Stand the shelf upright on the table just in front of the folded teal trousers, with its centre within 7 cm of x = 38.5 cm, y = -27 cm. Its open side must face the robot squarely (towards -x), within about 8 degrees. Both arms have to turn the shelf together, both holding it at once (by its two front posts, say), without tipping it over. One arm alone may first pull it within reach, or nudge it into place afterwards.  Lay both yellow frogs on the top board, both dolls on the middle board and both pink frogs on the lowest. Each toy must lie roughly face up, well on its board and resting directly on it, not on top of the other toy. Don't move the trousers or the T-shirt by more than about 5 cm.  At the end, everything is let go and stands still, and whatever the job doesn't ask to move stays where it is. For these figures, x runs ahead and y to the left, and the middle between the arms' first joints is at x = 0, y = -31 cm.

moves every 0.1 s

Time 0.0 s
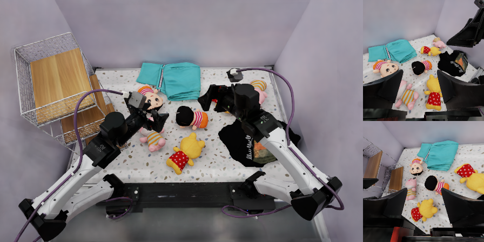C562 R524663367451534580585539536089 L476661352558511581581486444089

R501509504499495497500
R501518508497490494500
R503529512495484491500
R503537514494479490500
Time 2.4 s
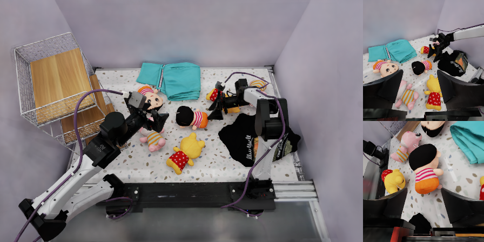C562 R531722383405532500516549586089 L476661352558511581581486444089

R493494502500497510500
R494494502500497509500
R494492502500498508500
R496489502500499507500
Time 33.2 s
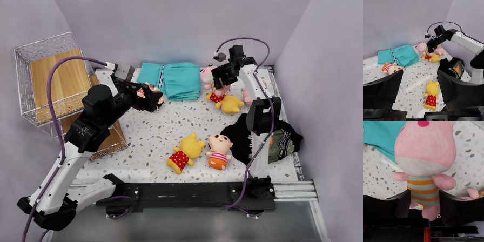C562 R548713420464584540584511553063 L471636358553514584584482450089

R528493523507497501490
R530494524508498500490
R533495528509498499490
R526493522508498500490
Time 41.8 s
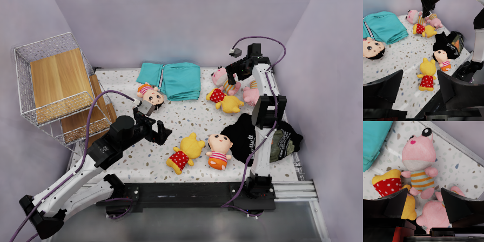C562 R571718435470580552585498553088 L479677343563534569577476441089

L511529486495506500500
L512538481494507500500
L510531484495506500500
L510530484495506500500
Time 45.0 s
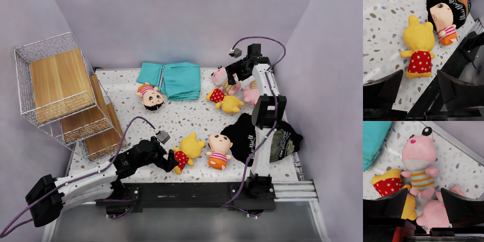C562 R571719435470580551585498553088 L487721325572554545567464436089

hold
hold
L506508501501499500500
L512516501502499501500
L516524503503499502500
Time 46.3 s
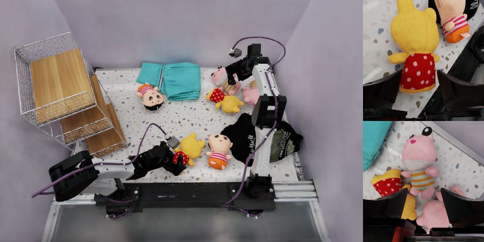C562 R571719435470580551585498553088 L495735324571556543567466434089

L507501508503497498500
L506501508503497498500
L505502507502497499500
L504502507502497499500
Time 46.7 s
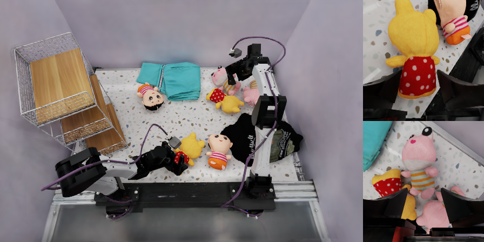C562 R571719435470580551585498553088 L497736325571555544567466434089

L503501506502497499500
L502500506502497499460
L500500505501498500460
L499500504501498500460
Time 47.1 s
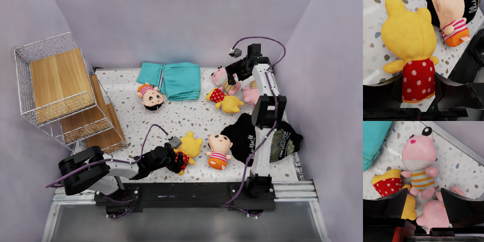C562 R571719435470580551585498553088 L498736325572553544566465434060

L498501504501498501460
L498501504501498501460
L498501504501498501460
L499501503
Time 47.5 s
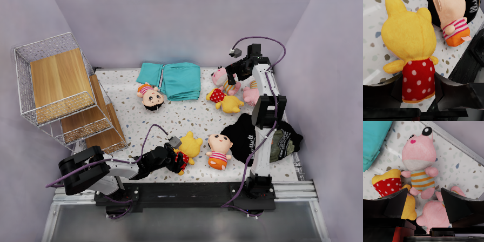C562 R571719435470580551585498553088 L498736326572553545567466434060

L499500503
L499500503
hold
hold
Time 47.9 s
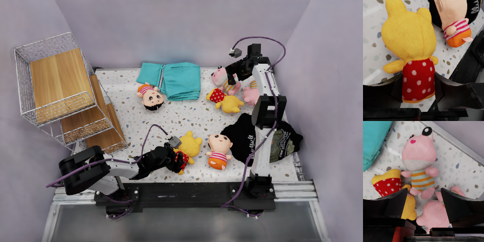C562 R571719435470580551585498553088 L497737326571553546568466435060

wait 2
L500491500
L500483500
L500469500501501501490
L503457501503501501490
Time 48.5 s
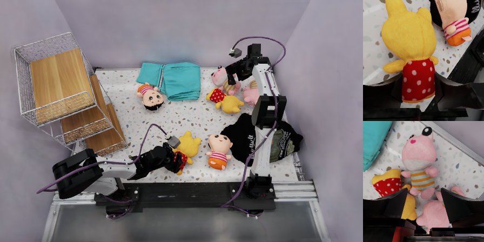C562 R571719435470580551585498553088 L496733326570555546569467435060

L506458503510504504490
L504468503516507509490
L500484500520509515490
L498491501522510517490
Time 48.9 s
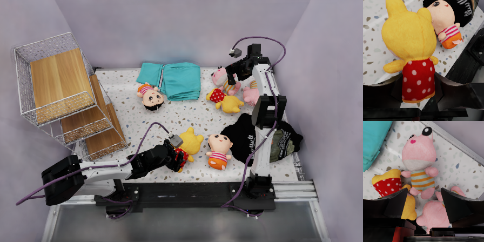C562 R571719435470580551585498553088 L497726326569553549567477430059

L500487504524510515490
L502481506526510513490
L504478507527511513490
L504477507527511513490
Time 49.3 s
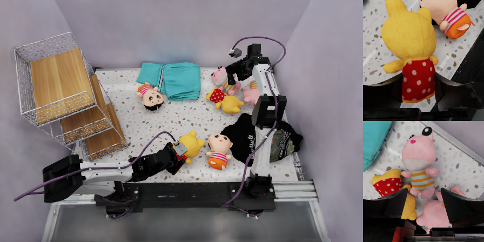C562 R571719435470580551585498553088 L495727325564555553560507420059

L504476508526511513490
L504476508526510513490
L504476507525510513490
L504477506525510514490
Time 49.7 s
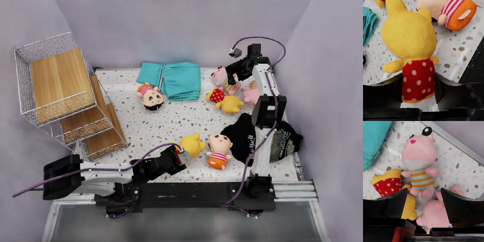C562 R571719435470580551585498553088 L494725326562553558548533419059

L504477506525510514490
L503478505525510515490
L503478505524510515490
L502479505524510516490
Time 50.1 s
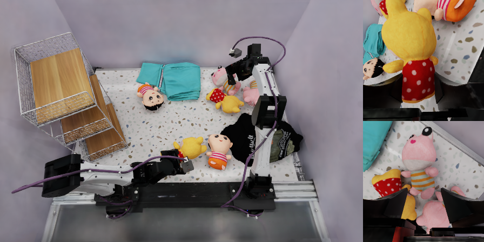C562 R571719435470580551585498553088 L493723326560550562532556424059

L502480505523509516490
L502480504523509517490
L502481503523509517490
L501480503523509517490
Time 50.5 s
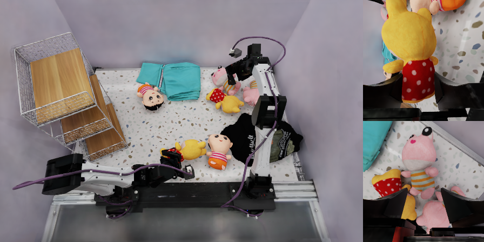C562 R571719435470580551585498553088 L492721327558548566513574434059

L501480503523509518490
L500480503523509518490
L500481503522508518490
L500482502522508519490
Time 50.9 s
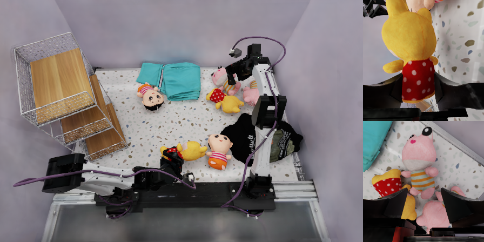C562 R571719435470580551585498553088 L491718327555545570493586450059

L500483502522508519490
L499483502522508519490
L499483502522508519490
L499484501521507519490
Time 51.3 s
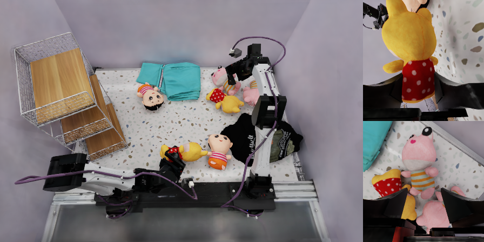C562 R571719435470580551585498553088 L491715327553542574473591468059

L498488501521507521490
L497490501521507522490
L497492501521506521490
L497494501520506520490
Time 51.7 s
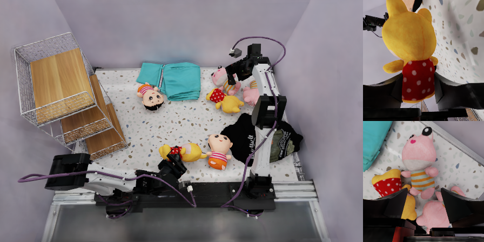C562 R571719435470580551585498553088 L490713328551539577456588484059

L498503501517505517490
L499509501513504513490
L499508500509502508490
L501506499506501503490
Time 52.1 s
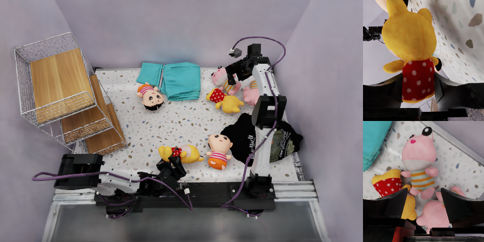C562 R571719435470580551585498553088 L489717328547539579440580497059

L502502499504501499490
L501504499503500498490
L500505499
L500502499
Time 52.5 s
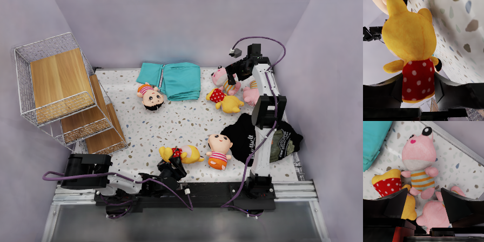C562 R571719435470580551585498553088 L490719328548536580441580499059

L500504499
L499506498
L499508498
L499507498
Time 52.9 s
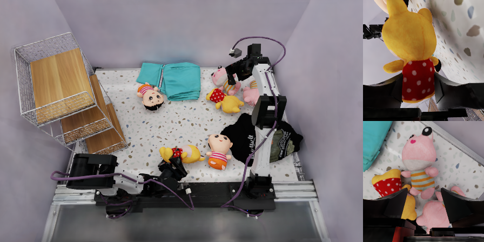C562 R571719435470580551585498553088 L490720328548534581443582499059

L498506498501502503490
L498505497501502504490
L498505497501502505490
L498505497500502505490
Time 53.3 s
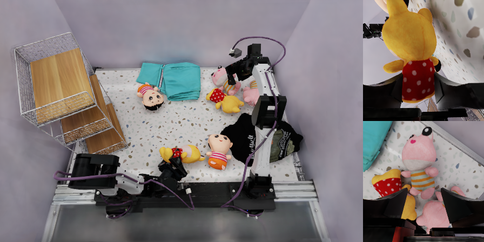C562 R571719435470580551585498553088 L490720328548533581444583499059

L498505497500502505490
L498505498500502505490
L498505498500502504490
L498505498500502504490
L498505499500501504490
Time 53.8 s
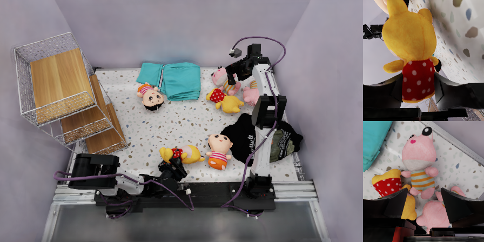C562 R571719435470580551585498553088 L490720328548533581443582500059

L498504499500501504490
L498504499500501503490
L498504500500501503490
L498504500500501503490
L498504500
L498504500
L498503500
L498503500
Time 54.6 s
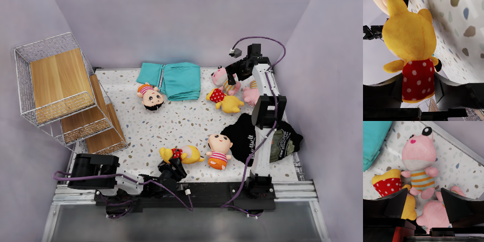C562 R571719435470580551585498553088 L490720328549534581442582501059

L499502500
L499502500
L499502500
L499502500
L499502500
L499502500
L499502501
L499502501500500501531
L499502500500500501531
L499502500500500501529
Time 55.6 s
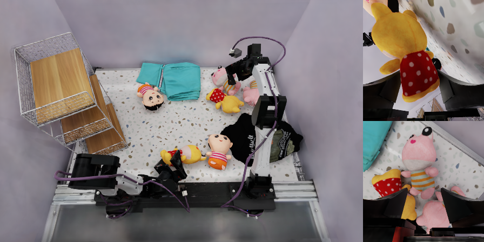C562 R571719435470580551585498553088 L487725327546539579433575502087

L507490501500498492500
L512482501500498487500
L512482501500498487500
L512483501500498487500
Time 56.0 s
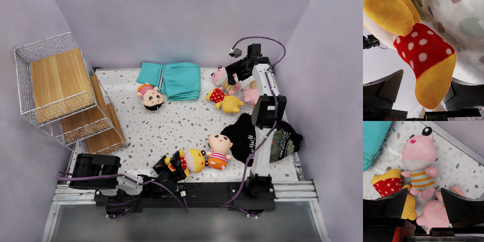C562 R571719435470580551585498553088 L487725327546540579432574502088

L508480495500498488500
L503479490500498489500
L495479482500498491500
L487482479500498495500
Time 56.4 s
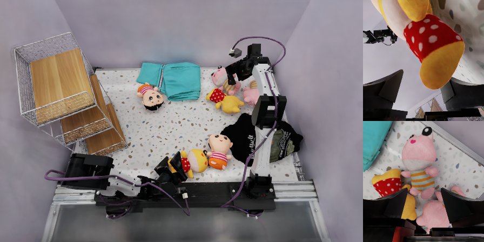C562 R571719435470580551585498553088 L489721324550536579439579502088

L481485478500497498500
L479488481500495500500
L481493488501495501500
L481495492502494502500
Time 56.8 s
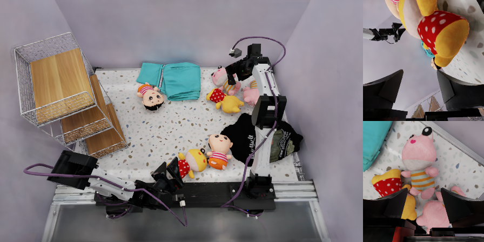C562 R571719435470580551585498553088 L486716316552536578442581502088

L480496494502495503500
L483493492502496501500
L487492494502496499500
L488493496502496499500
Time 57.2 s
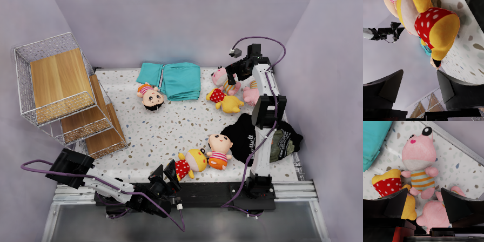C562 R571719435470580551585498553088 L483715313551537578440580501088

L488494497502496500500
L489493496502497500500
L490492496502497499500
L489492496503497499500
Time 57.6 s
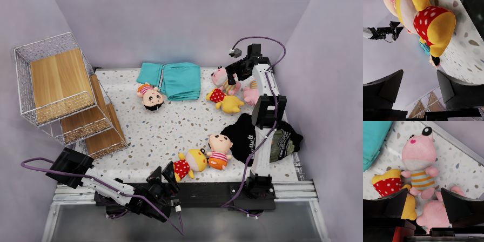C562 R571719435470580551585498553088 L482715311550537578440580500088

L491492498503497499500
L492493500503497499500
L494495502503497500500
L495495502504498500500
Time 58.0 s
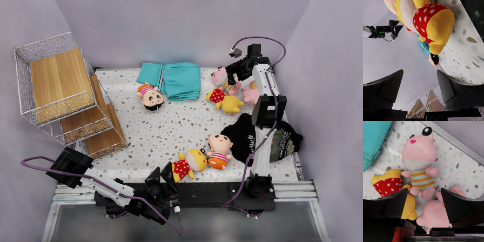C562 R571719435470580551585498553088 L480714311549538579440580499088

L497495501504498499500
L498495501504499499500
L498495501503499499500
L499496501
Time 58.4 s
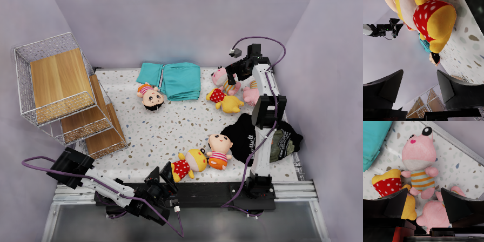C562 R571719435470580551585498553088 L480713311548535580440580501088

L499498501
hold
hold
hold
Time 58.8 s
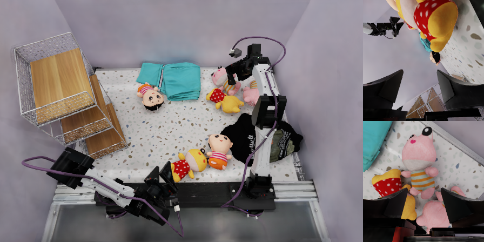C562 R571719435470580551585498553088 L479713311548534581441580501088

hold
R487494494501498500488 L501502501495500503488
R473490489502496501488 L501503504491500506488
R470487487502495501491 L502504504489500508491
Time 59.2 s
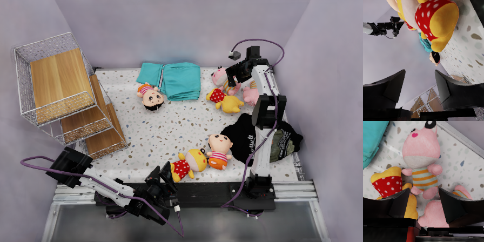C562 R570722433470582549585499553077 L480712311548535580441580500077

R461473488506493502486 L500507506487500510486
R456463490510492503486 L499510505485501513487
R455463486510492504490 L498512505484502515490
R464468490509494504500 L499511503486503512500
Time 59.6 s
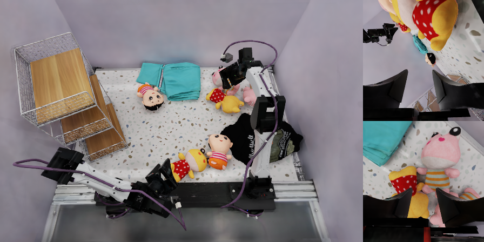C562 R558718426465581547580499560064 L480711313544548576437576488064

R463471490508494504486 L498511502485504512486
R462476487508494504486 L496511503484504512487
R457479480507493504491 L495509504482503512491
R463479484506493504500 L497507502484503510500
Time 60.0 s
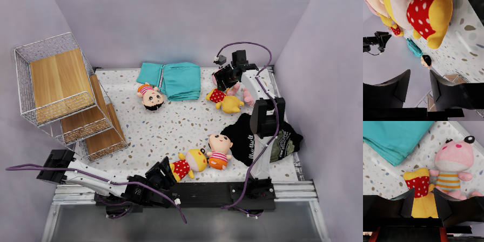C562 R549715420461579547577499564050 L479712316540560570432570478051

R462474486508493505500 L494507501484504510500
R462475487509493505500 L491507502482504510500
R459479479508493505500 L489505505480503509500
R463480483507494505500 L492504503483503507500
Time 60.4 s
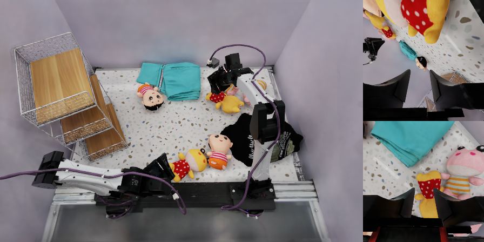C562 R539713414457577547573499569050 L476711319535570562430564468051

R461479484508494505500 L489503502483503506500
R462480484509494506500 L485503503482503506500
R459482479508493506500 L480500506480501505500
R465483483508494505500 L485499504483501503500
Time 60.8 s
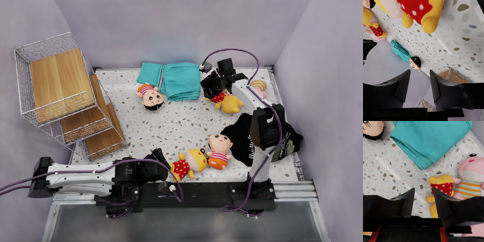C562 R529711407452574547568498573050 L470709323531578554431557456051

R463481484508494506500 L484499501483502502500
R463482483509494506500 L481501500483501502500
R459484479508494506500 L475498503482498501500
R465484483508495505500 L482498501485499500500
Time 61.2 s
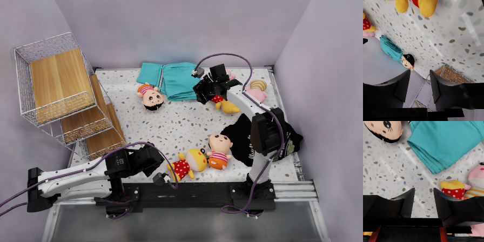C562 R519710400446571546563498578050 L462706327527584547435552444051

R464483484509495506500 L482498498486499499500
R466484484509496506500 L480500497486498498500
R462485481509496506500 L475498499486495497500
R467484485508497506500 L481497498488496496500
